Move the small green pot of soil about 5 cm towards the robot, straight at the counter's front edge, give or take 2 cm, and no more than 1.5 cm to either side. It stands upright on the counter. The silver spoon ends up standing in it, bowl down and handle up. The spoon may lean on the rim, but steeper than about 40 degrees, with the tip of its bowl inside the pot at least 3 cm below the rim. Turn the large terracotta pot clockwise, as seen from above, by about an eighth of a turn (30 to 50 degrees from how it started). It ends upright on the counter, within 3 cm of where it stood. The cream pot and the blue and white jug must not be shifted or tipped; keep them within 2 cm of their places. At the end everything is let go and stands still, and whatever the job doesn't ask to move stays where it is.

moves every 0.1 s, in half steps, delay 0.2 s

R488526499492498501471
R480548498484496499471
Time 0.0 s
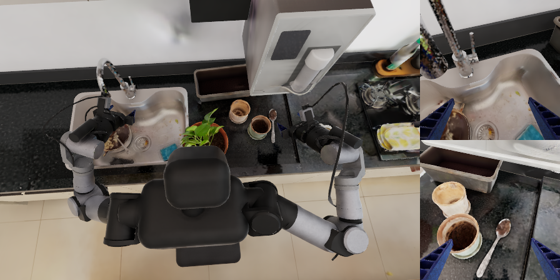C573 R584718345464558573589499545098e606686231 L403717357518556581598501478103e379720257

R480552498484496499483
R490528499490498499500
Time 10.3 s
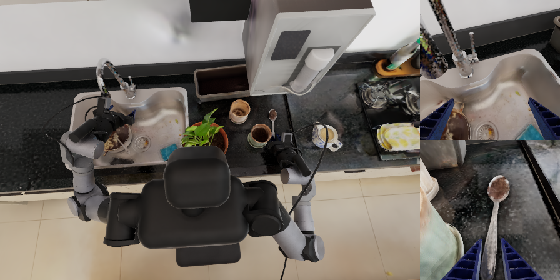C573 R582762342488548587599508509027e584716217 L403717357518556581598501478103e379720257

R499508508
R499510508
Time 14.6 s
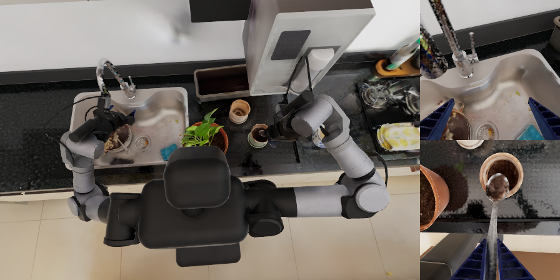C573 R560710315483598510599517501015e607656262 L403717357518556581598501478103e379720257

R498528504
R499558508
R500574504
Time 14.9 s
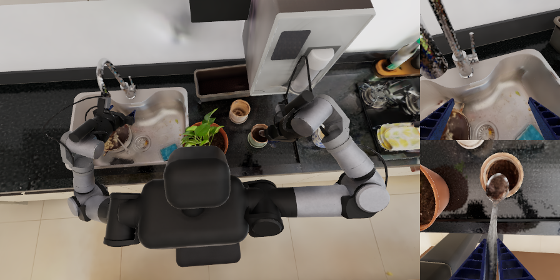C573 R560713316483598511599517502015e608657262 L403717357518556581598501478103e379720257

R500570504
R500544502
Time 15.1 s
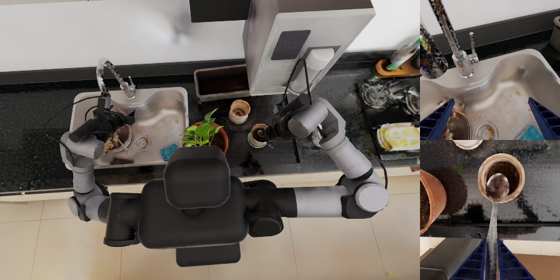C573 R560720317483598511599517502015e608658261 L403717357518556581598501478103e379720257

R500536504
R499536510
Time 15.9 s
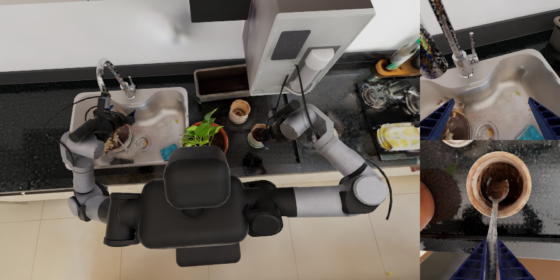C573 R560732320483598511599517502015e607656264 L403717357518556581598501478103e379720257

R500506504
R500506504
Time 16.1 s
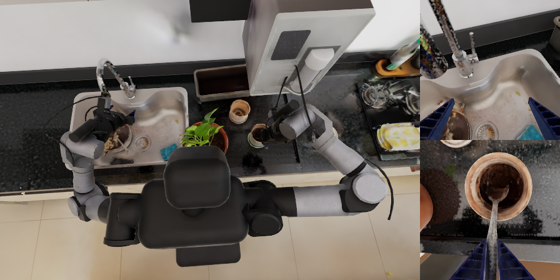C573 R560733321483598511599517501015e607656264 L403717357518556581598501478103e379720257

R500508504
R502510504
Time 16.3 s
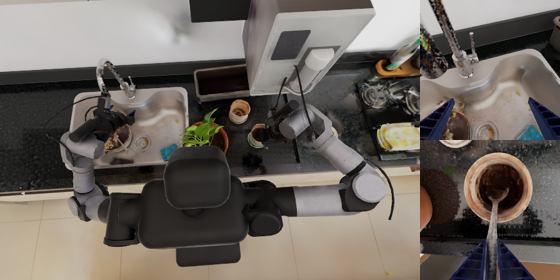C573 R560734321483598511599517501015e607656264 L403717357518556581598501478103e379720257

R500510504
R500508504
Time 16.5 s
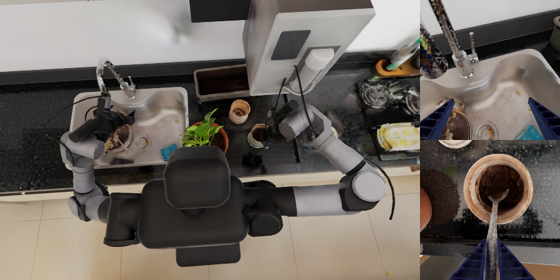C573 R560735321483598511599517502015e607656265 L403717357518556581598501478103e379720257

R500504502498500500518
R502502502498500500518
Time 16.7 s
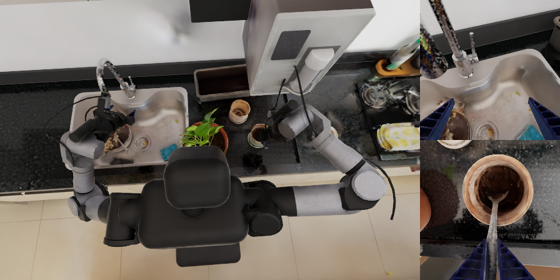C573 R560735321483598511599517501015e607655265 L403717357518556581598501478103e379720257

R500500502500500500514
hold
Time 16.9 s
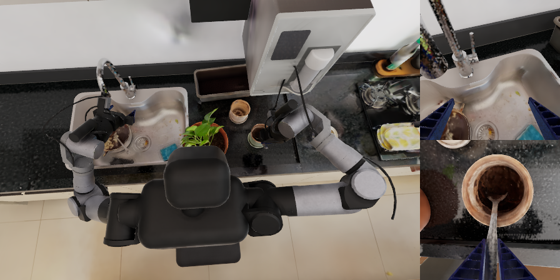C573 R560735322483598510599517501031e607655265 L403717357518556581598501478103e379720257

hold
hold
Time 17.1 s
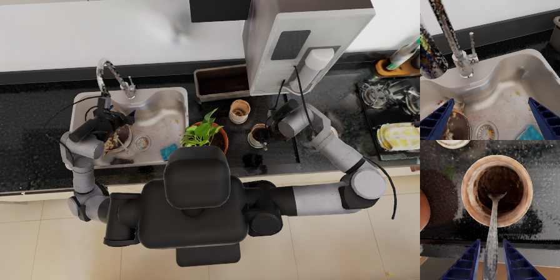C573 R560736322483598510599517501031e607655266 L403717357518556581598501478103e379720257

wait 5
R506458496
R509418491
R478428502498500500500
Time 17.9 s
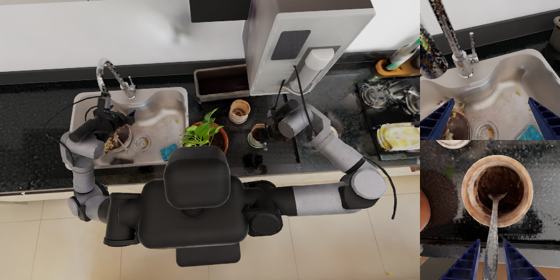C573 R561730320483598509599516501031e607656264 L403717357518556581598501478103e379720257

R446460506494498500500
R446478506492498501500
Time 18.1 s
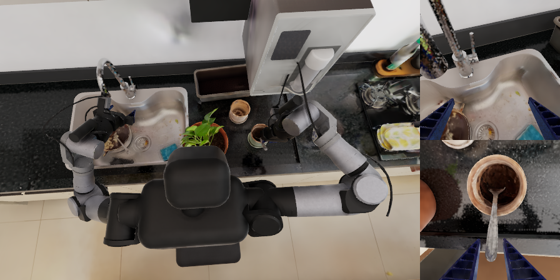C573 R557724320483598508599517501031e605653267 L403717357518556581598501478103e379720257

R444490506492498501500
R434500507490498501500
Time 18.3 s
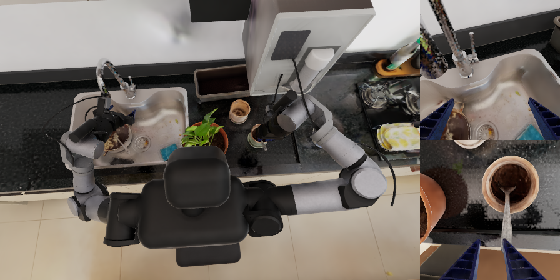C573 R553722321483598505599517501031e603649270 L403717357518556581598501478103e379720257

R436506505490498499500
R438508507490498499500
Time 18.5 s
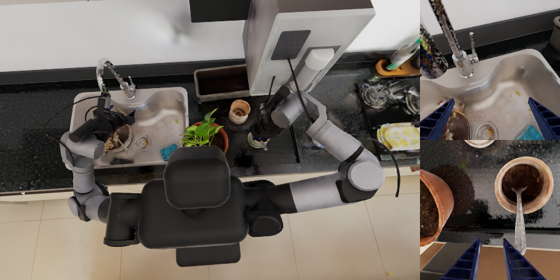C573 R544722322483598501598517502031e598644277 L403717357518556581598501478103e379720257

R436508507490498501500
R440508507492498501500
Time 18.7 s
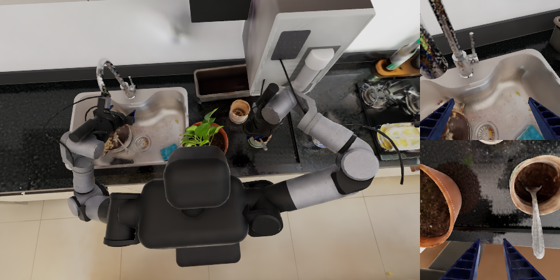C573 R538723322483598497598517502031e593640283 L403717357518556581598501478103e379720257

R464506505
R470504504496500500505
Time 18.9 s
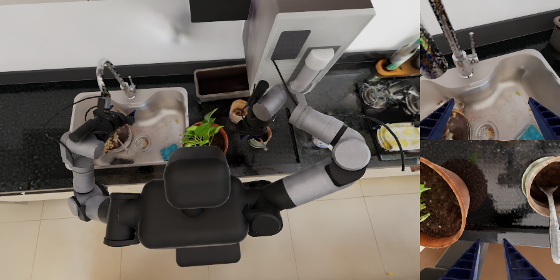C573 R532724323483598495598517502031e589638287 L403717357518556581598501478103e379720257

R468504503494500500505
R468504503
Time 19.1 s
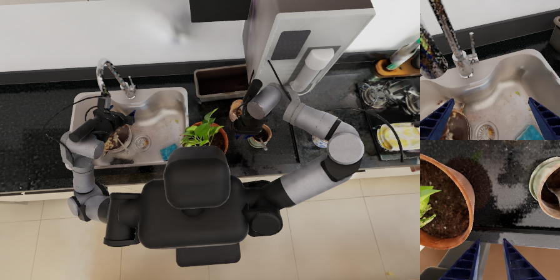C573 R529724323483598493598517502034e586636289 L403717357518556581598501478103e379720257

R476504504496500500500
R480502504
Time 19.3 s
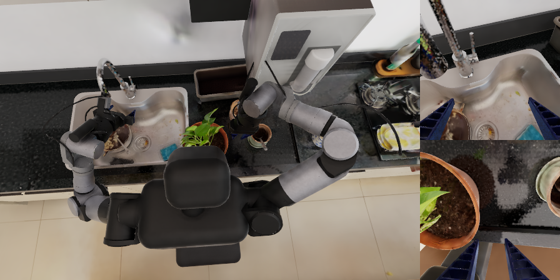C573 R526725323483598492598517502036e583636292 L403717357518556581598501478103e379720257

R484502503
R486502501
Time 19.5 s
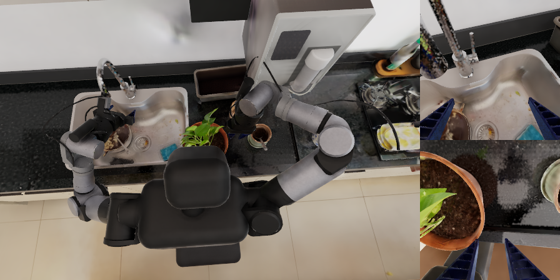C573 R525725324483598491598517502036e582635293 L403717357518556581598501478103e379720257

R488502501498500500500
R488500501
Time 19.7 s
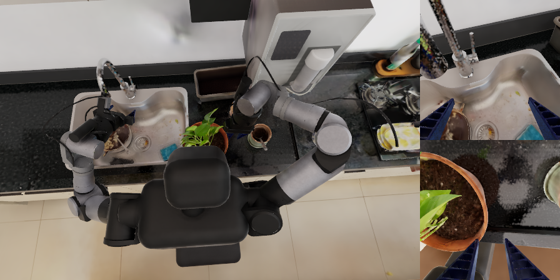C573 R523725324483598491598517502036e581635294 L403717357518556581598501478103e379720257

R490500503
R490500501498500500500
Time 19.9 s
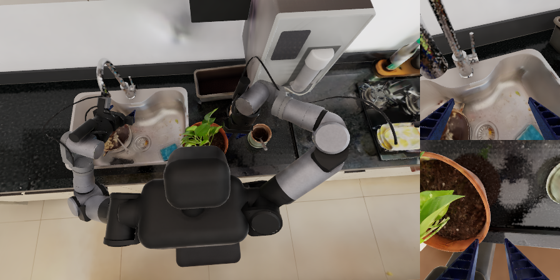C573 R522725324483598490598517502036e580635295 L403717357518556581598501478103e379720257

R492500501
hold
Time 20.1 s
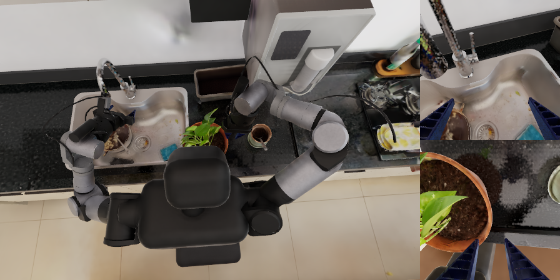C573 R521725324483598490598517502036e579635295 L403717357518556581598501478103e379720257

hold
hold
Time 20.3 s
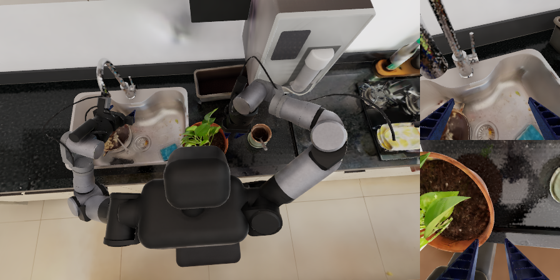C573 R521725324483598490598517502036e579635295 L403717357518556581598501478103e379720257

hold
R496528498498504500491
R494548498500508500491
R496552494498508498494
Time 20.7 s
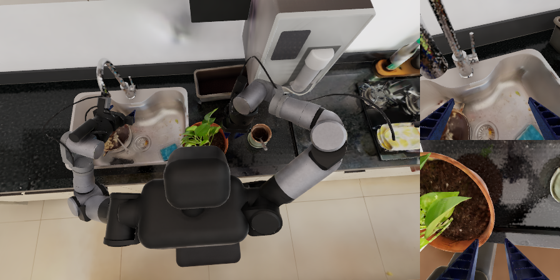C573 R520729324482598490598518500031e578636297 L403717357518556581598501478103e379720257

R496542494498506500500
R498534496500504500500
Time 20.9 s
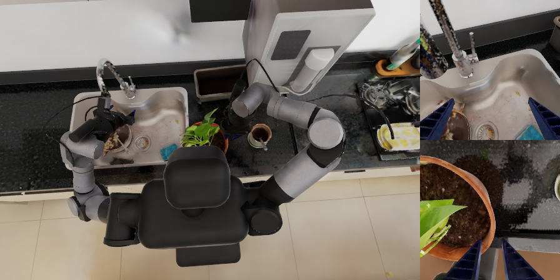C573 R520732324482598490598517498028e578636298 L403717357518556581598501478103e379720257

R500528496
R498522496
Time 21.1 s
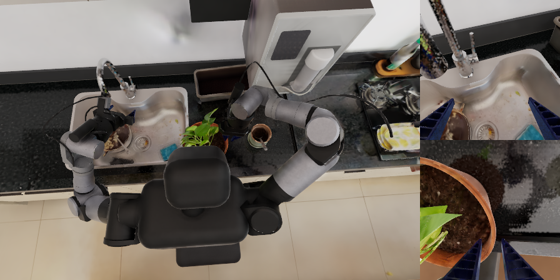C573 R519736324482598491598518496027e577637299 L403717357518556581598501478103e379720257

R498518496
R500514498
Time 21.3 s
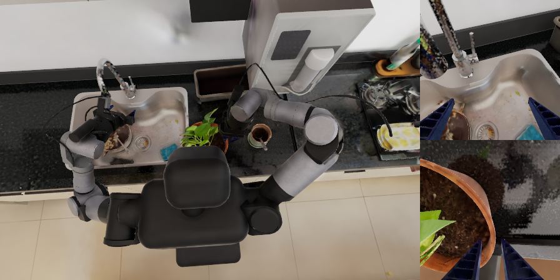C573 R519738323482598491598518496027e577638300 L403717357518556581598501478103e379720257

R500512498
R500512498
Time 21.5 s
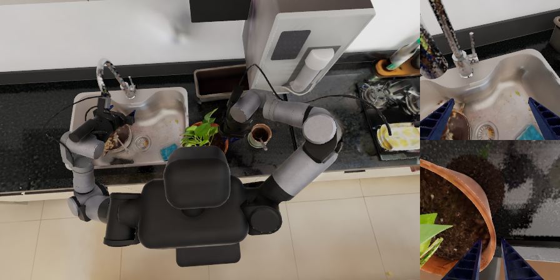C573 R519740323482598491598518496027e576638300 L403717357518556581598501478103e379720257

R500512498
R500512498
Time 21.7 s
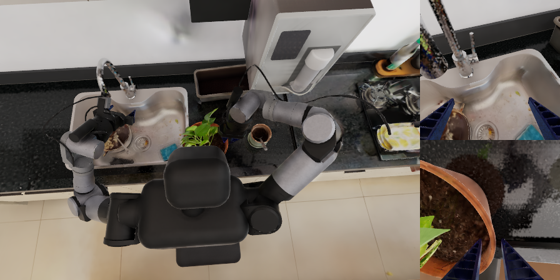C573 R518741323482598491598518496027e576638301 L403717357518556581598501478103e379720257

R500510498
R500506498500502500473
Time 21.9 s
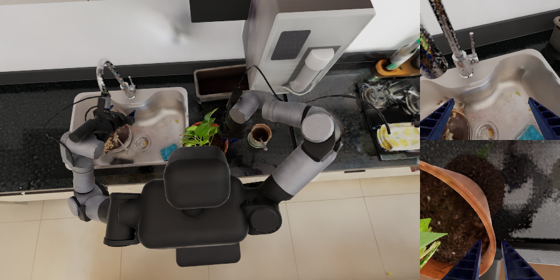C573 R518741323482598491598518496027e576639301 L403717357518556581598501478103e379720257

R502502500500502500473
R502500500500500500486
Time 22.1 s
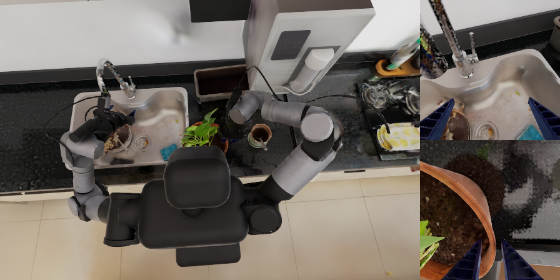C573 R518742323482598491598518495015e576639301 L403717357518556581598501478103e379720257

hold
hold
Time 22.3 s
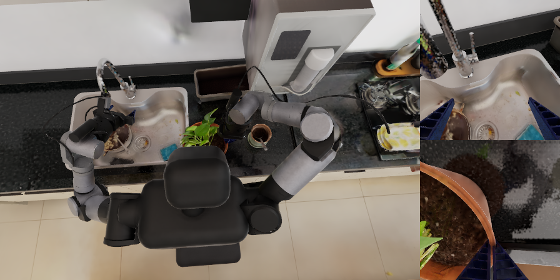C573 R518742323482598491598518495005e576639301 L403717357518556581598501478103e379720257

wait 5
R508500493500514500496
R515500487500526500496
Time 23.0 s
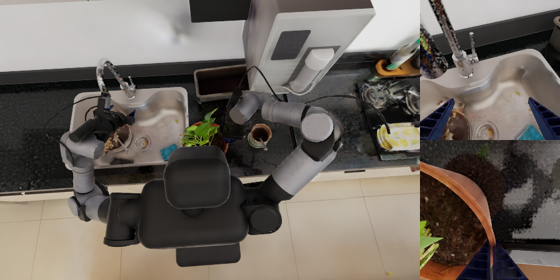C573 R519742323482598491598518493005e576639300 L403717357518556581598501478103e379720257

R513500481500530500496
R506500477500530500496
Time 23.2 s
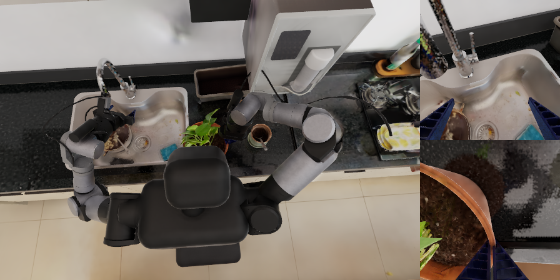C573 R520742321481598493597518483005e579638298 L403717357518556581598501478103e379720257

R502500474498530500496
R500500472498530500496
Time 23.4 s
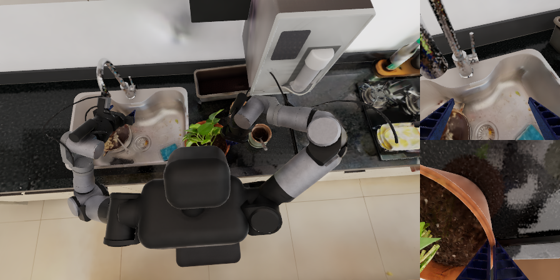C573 R521742319480598494595518474005e580638296 L403717357518556581598501478103e379720257

R498500472498530498496
R496500472498530500496
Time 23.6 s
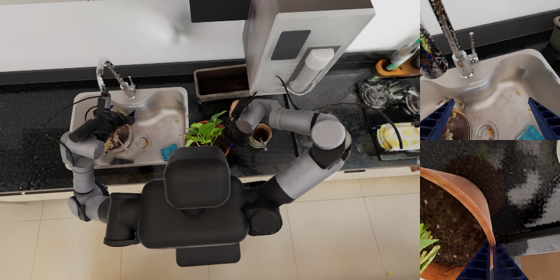C573 R521742317480598496591517463005e582637294 L403717357518556581598501478103e379720257

R494500474498530500495
R492502473498530500495
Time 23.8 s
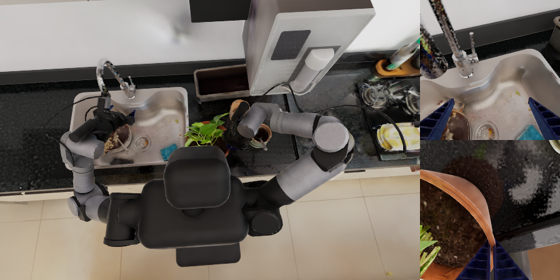C573 R520742314480598497587517453006e583636292 L403717357518556581598501478103e379720257

R488502475498526500495
R488500479498522500495
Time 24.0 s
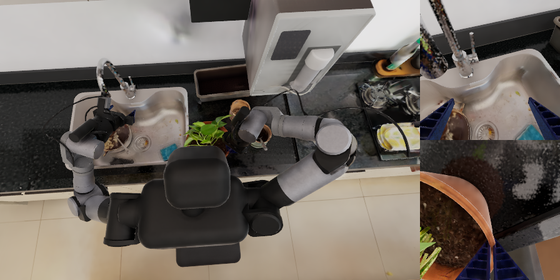C573 R519742312480598499580516443006e583635291 L403717357518556581598501478103e379720257

R491500483498518500495
R495500488500508500495
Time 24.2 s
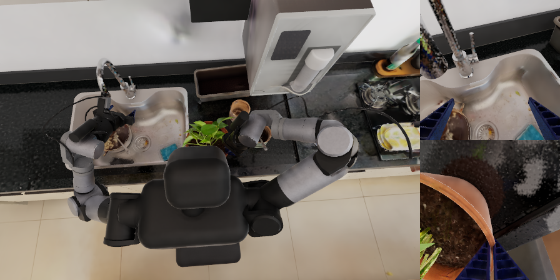C573 R518742310479598500575516436006e583633290 L403717357518556581598501478103e379720257

R495502492500506500495
R493502490500510500495
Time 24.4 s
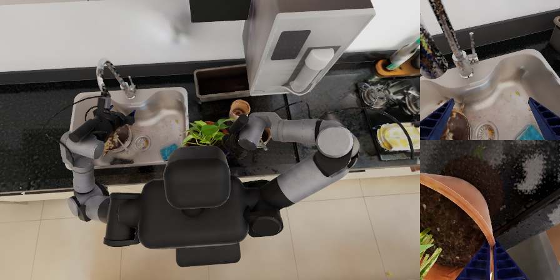C573 R518742309479598501572516433006e582633289 L403717357518556581598501478103e379720257

R493500490498512500495
R493500490498510500495
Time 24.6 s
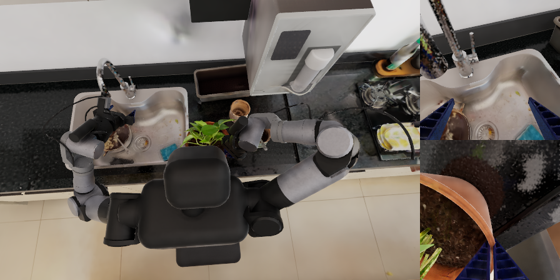C573 R517742308479598502570516430006e582632289 L403717357518556581598501478103e379720257

R493500490498510500495
R495502490500508500495
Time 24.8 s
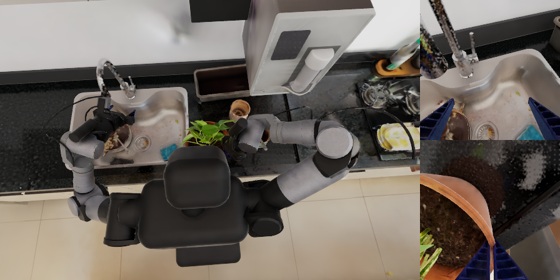C573 R516742307479598502566516427006e581631289 L403717357518556581598501478103e379720257

R498502494
hold
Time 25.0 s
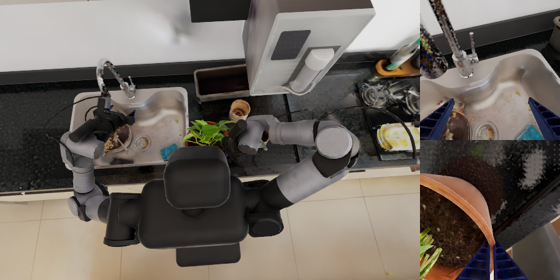C573 R516742306479598503564516425006e581631289 L403717357518556581598501478103e379720257

hold
hold
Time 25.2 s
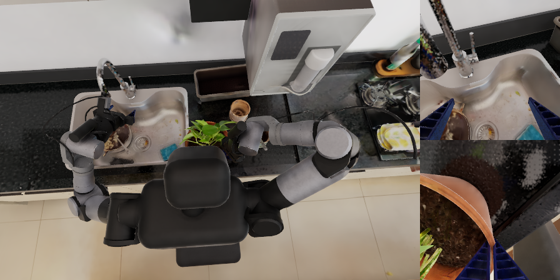C573 R516742306479598503564516425006e581631289 L403717357518556581598501478103e379720257

R500500498500500498519
R500500498500500500519
R500500498500498500514
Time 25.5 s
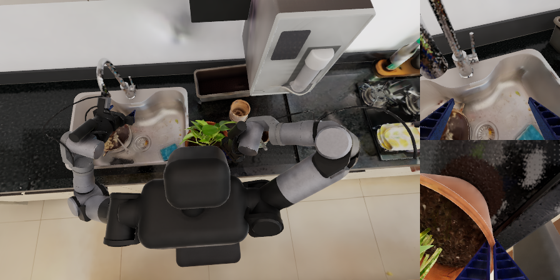C573 R516742306480598503564516425015e580630289 L403717357518556581598501478103e379720257

hold
hold
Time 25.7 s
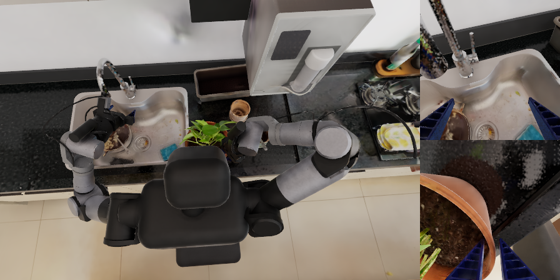C573 R516742306479598503564516425023e580630289 L403717357518556581598501478103e379720257

hold
hold
